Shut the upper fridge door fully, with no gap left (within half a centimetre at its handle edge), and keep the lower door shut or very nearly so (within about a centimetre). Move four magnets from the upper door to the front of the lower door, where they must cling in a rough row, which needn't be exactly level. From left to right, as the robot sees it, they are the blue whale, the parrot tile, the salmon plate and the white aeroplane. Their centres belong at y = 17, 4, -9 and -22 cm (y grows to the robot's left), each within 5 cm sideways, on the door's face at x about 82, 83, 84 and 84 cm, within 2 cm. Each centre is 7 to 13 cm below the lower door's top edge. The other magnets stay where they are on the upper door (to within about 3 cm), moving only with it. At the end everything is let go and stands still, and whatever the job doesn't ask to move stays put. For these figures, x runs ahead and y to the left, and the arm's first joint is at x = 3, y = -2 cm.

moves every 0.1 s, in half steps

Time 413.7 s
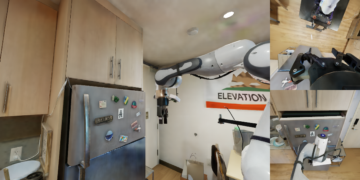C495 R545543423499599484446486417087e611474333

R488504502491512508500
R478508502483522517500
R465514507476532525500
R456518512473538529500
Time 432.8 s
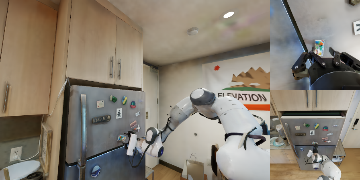C495 R475582488424498565522405522069e602508403

R495508505
R497506505
R501504506
R503504506
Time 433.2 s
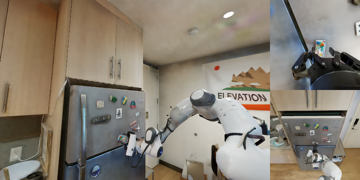C495 R474583488424498565521405522069e602510404

R505502503
hold
R499498496
R499496496
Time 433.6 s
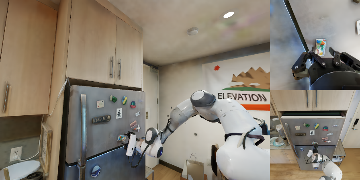C495 R475583489425498566522405522069e603511405

R499496496
R499498496
hold
hold
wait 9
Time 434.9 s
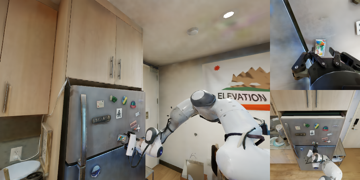C495 R475583489425498566521405522069e603511405

hold
hold
hold
hold
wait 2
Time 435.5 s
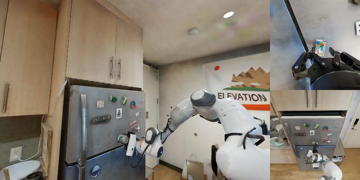C495 R475583488424499565521405522069e603510404

hold
hold
R497502507499500504500
R494506513495500505500
R489506518493500507500
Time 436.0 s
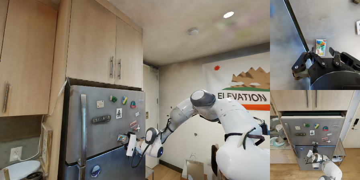C495 R475584488424499565522405523069e603510405

R486504523492500510500
R482504524495498507500
R482506522497498505500
R485510519e509540525
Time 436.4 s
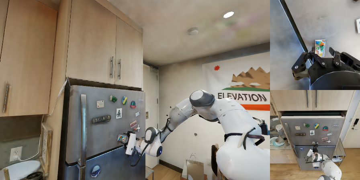C495 R474582490424498565524406525069e602510405

R487514517e513542524
R490514514
R490512512
R492508512498500502485
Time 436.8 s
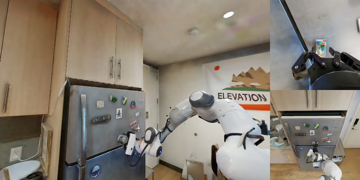C495 R473583490424499565524406526069e602512406

R492506512498500502485
R496506511498502502460
R500510508500502502465
R503512504500502502469
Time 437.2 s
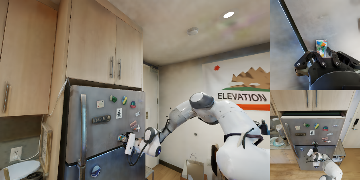C495 R472584491424498565525407527047e603514407

R503506504500502502475
R502500500500502500478
R502496498502500500478e506500501
R501496496502500500478e504498499
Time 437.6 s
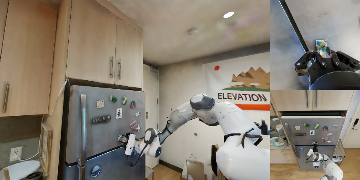C495 R472585492424498565525407527046e604516408

R501496496
R501496496
R501496496
R501496496
R512504479
R522512463
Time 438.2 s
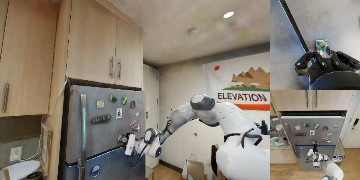C495 R472585492424498565525407526046e605517408

R524536445
R523558427
R521562427
R512570433
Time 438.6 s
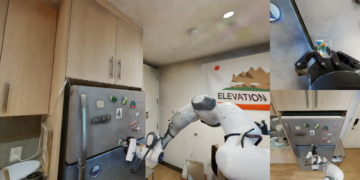C495 R474592483423500564523407528046e606518409

R503574440
R496574446
R485580450
R477584451e479566526
